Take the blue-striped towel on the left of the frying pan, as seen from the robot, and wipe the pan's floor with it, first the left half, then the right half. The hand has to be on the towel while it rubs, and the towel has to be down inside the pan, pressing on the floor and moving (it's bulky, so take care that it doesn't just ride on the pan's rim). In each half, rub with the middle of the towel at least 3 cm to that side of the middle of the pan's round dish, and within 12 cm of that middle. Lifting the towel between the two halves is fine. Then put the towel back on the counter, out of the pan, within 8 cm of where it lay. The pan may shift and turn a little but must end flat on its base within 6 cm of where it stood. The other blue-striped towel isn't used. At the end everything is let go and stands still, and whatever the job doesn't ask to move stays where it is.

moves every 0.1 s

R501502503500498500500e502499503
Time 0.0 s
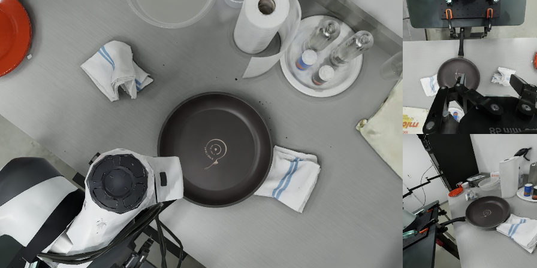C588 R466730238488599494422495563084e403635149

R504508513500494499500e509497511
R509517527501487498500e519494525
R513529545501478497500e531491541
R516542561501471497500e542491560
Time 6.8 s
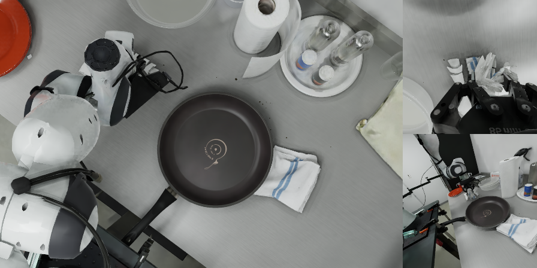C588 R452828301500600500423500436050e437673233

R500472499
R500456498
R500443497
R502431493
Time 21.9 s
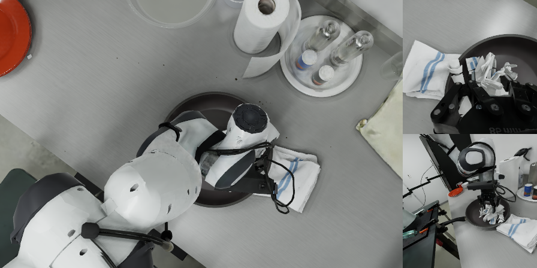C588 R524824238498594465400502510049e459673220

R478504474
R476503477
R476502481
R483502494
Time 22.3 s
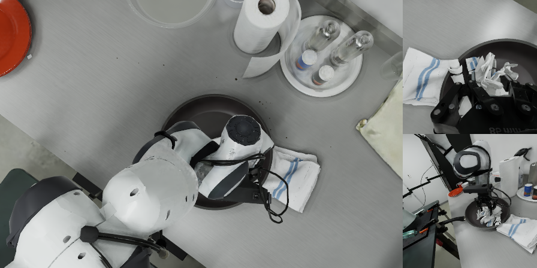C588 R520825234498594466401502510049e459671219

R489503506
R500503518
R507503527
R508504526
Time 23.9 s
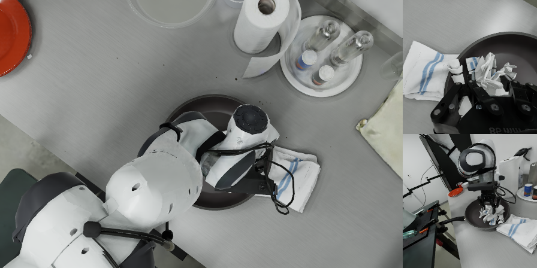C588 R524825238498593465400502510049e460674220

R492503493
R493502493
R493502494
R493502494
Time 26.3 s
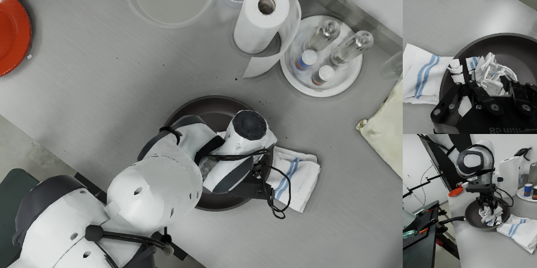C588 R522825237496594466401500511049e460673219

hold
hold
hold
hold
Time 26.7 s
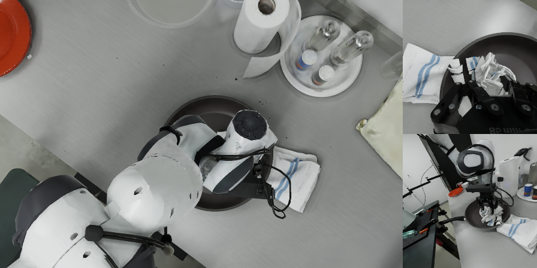C588 R522825237496594466401500511049e460673219

hold
hold
hold
hold
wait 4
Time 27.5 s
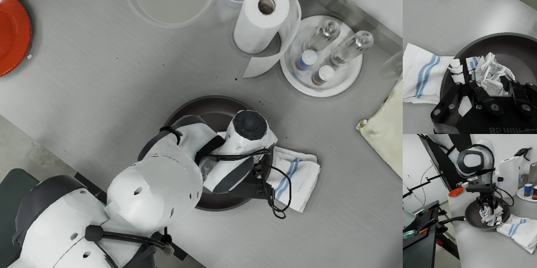C588 R522825237496594466401500511049e460673219

hold
hold
hold
hold
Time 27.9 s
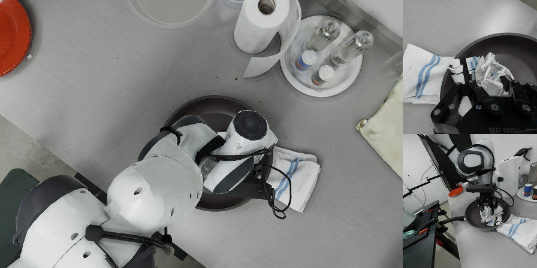C588 R522825236496594466401500511049e460673219

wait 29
R494492504502500500490
R489485508505500499490
R479472516509500499490
R470459522513501499490
R461447526516500499490
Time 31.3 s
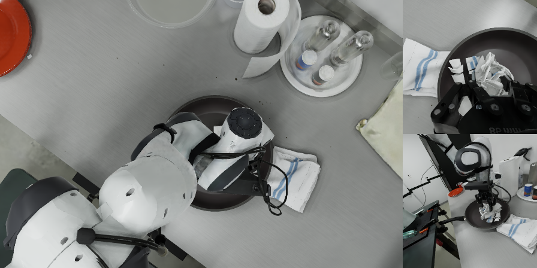C588 R518821242497596471401500511049e457669218

R457439526517500499490
R452439527518500498490
R449442527518500498490
R449454527514500499490
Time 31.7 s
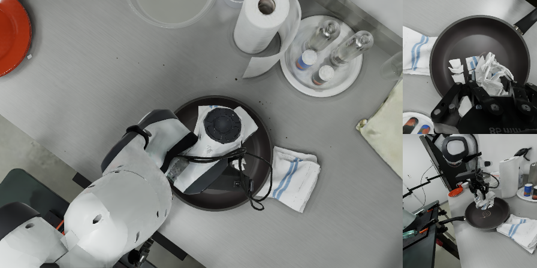C588 R507807252498599485401500511049e450656211

R451465526510500499490
R455474525507501499490
R458483527505501498490
R460489528504502498490
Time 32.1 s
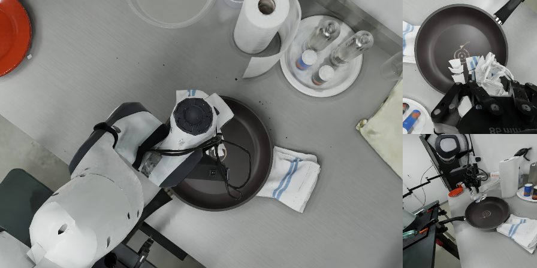C588 R494801261498599490400499510048e443651208

R461492530504502498490
R472492521504502498490
R473493521503501499490
R472493523503501499490
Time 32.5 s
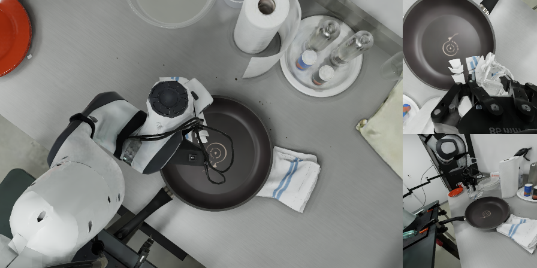C588 R484801268498600490400499510048e439650211

R468493527503502499490
R475493523503502499490
R474493526503502499490
R474494529503502499490
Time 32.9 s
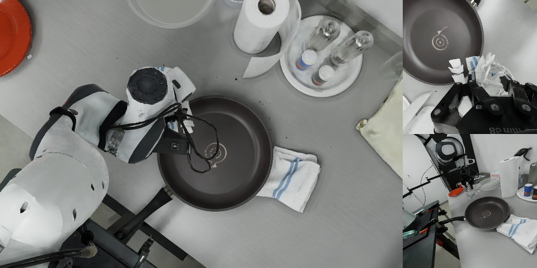C588 R475801275498600491401499510048e436651212

R470495533502502499490
R477496527
R475497527
R474498529
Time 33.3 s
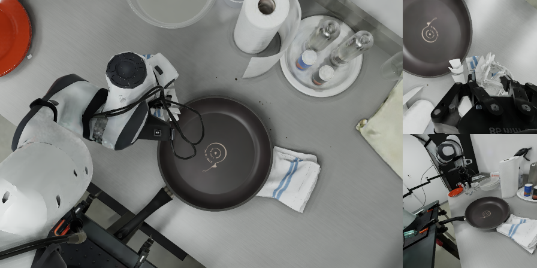C588 R466801283499600492401500510048e433651215

R471498532
R478498526
R476499527
R474499529
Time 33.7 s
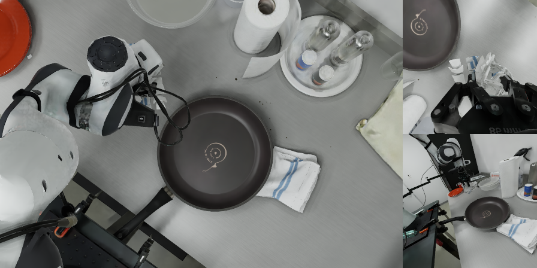C588 R458801290499600492401500510048e430653218

R470500533
R468509532
R468518530
R477519522
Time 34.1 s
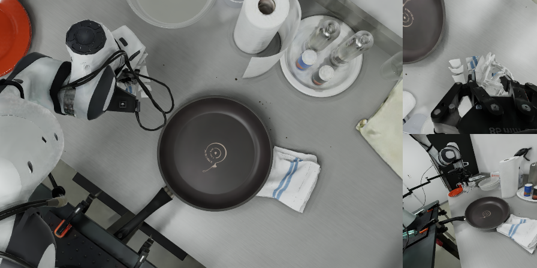C588 R448804297499600491400500510048e427656222

R486529513
R494535507
R499531505503502500490
R500530504503502500490
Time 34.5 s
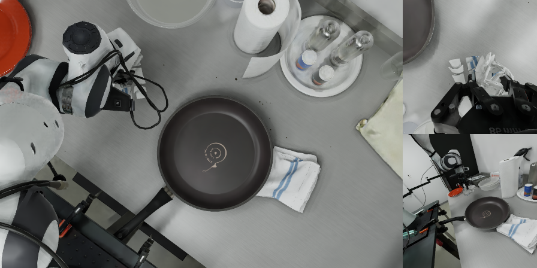C588 R445814297499599490400500510048e426662228

R500527504503502500490
R500523505503501500490
R500519505503501500490
R500513506504501500490
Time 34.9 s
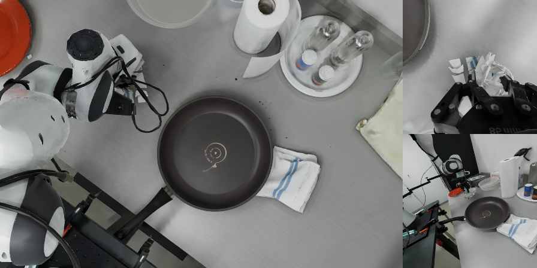C588 R445822296500599490400501510048e427667231

R500510507504502500490
R500508507503502500490
R500507507503502501490
R500507507503502501490
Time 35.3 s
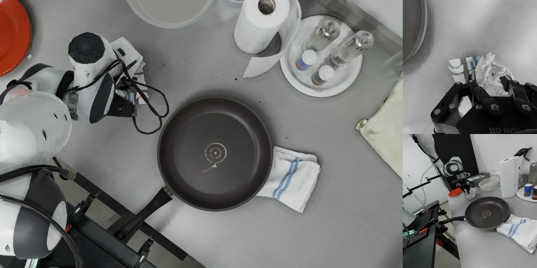C588 R445825295500599490401501510048e427669233

R500507506504501500490
R500507506504501500490
R499505506503501501490
R499502506503501501490
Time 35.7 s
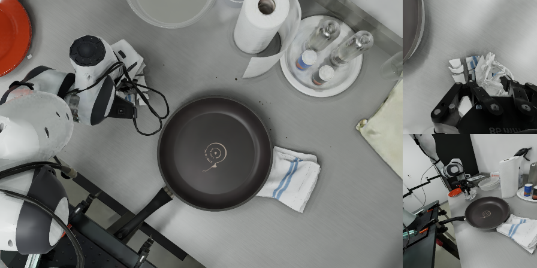C588 R445828295500599490401501510048e427670234

R500499508503501501490
R500498508503501501490
R500497508503501501490
R500497508503501501490
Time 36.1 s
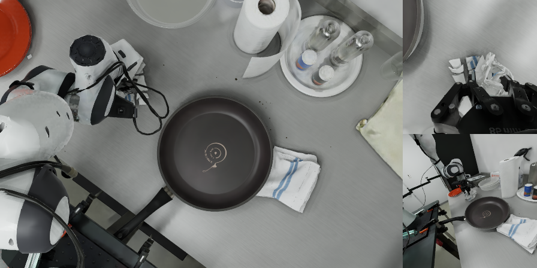C588 R445828295500600491401501510048e427671234

R500498506503501501490
R501498504
hold
hold
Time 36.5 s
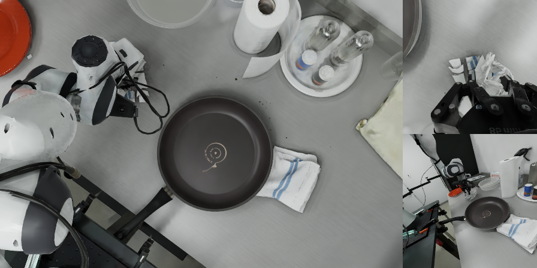C588 R445827297499600493401500511048e429671234

hold
hold
hold
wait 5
R500499498500500499536
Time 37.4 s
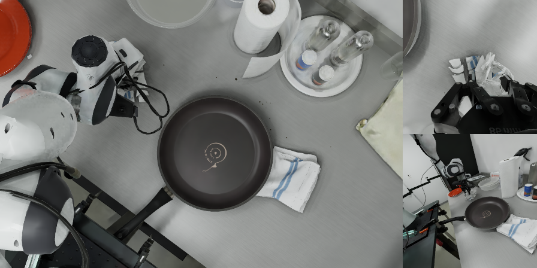C588 R445827297499600493401499511048e429671234

R500499499500500499536
R500499498500500499536
R500499498500500499529
R500499498500500499520
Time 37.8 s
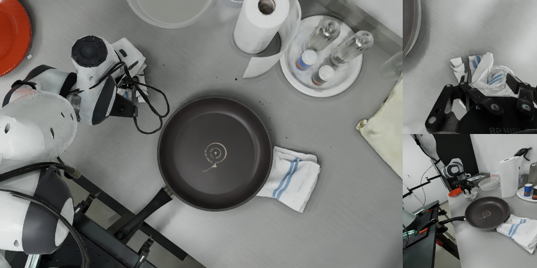C588 R445827297499600493401499511077e429671234

R500499498500500499511
R500499498
R501499498
R501499498
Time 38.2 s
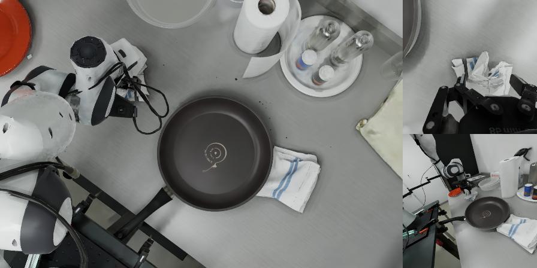C588 R445827297499600493401500511084e428671234

hold
hold
hold
hold
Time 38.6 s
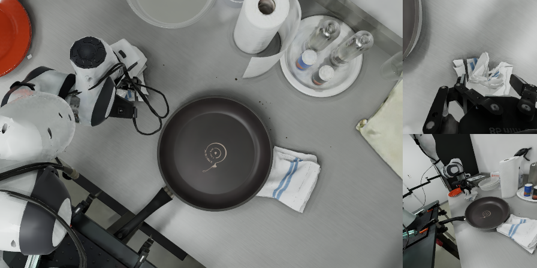C588 R445827296499600493401500511084e428670233

hold
R500490500
R500479500
R500460500
R499446498
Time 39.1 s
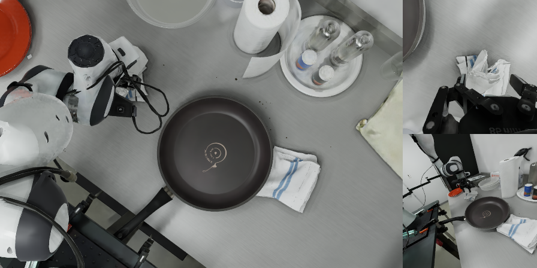C588 R445822298500600495401501511084e427667231

R498435496
R498431494
R498435493
R498441492
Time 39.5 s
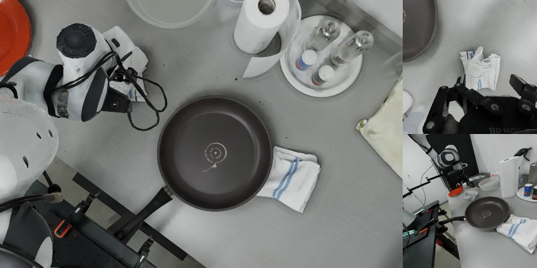C588 R445803298500600495401501511084e425656222

R498462492
R499480493
R499494494
R500501496
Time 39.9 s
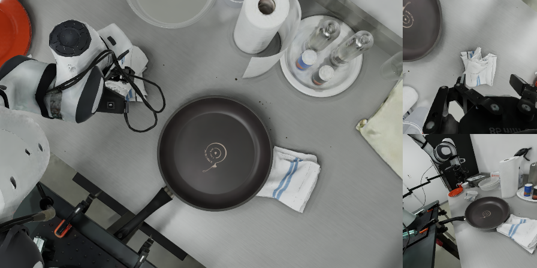C588 R445795297500600495401500511084e424651216

R500502497
hold
hold
hold
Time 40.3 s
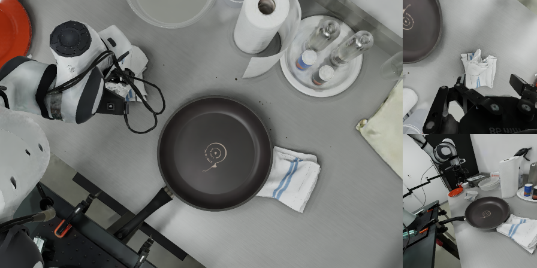C588 R445795296500600494401500511084e424650216

R500500503
R500500503
R501500504
R501500503
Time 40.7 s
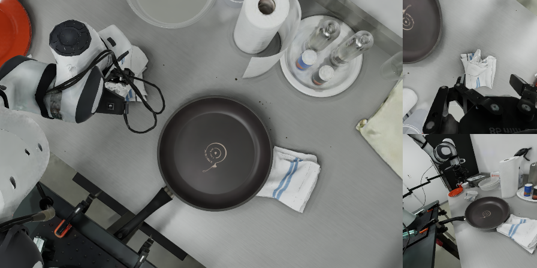C588 R444795296500600493401500511084e424651216

R501501503
R501501502
R500502501
R500502501
R500502501
R500502501
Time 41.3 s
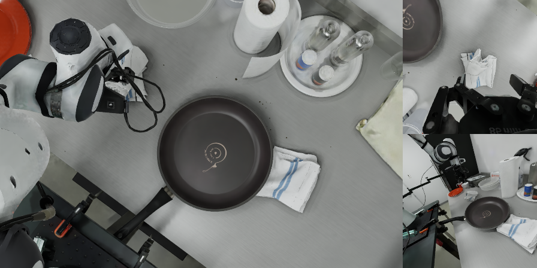C588 R445795297500600493401500511084e424651216

hold
hold
hold
hold
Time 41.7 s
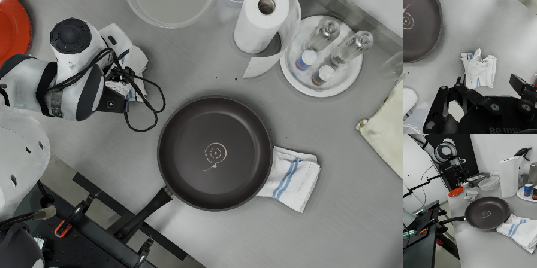C588 R445795297500600493401500511084e424651217

hold
hold
hold
hold
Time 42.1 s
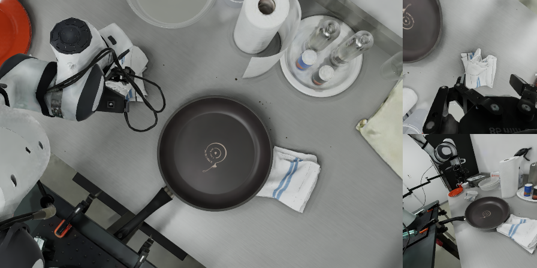C588 R445795297500600493401500511084e424651217

hold
hold
hold
hold
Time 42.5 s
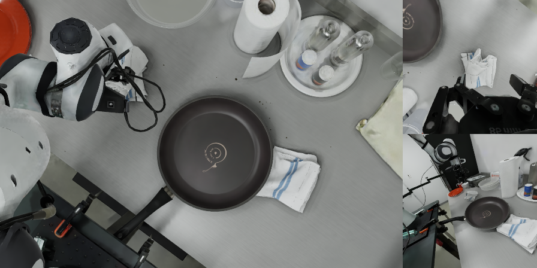C588 R445795297500600493401500511084e424651217

hold
hold
hold
hold
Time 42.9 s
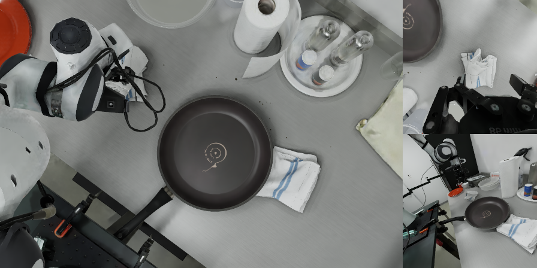C588 R445795297500600493401500511084e424651217

done
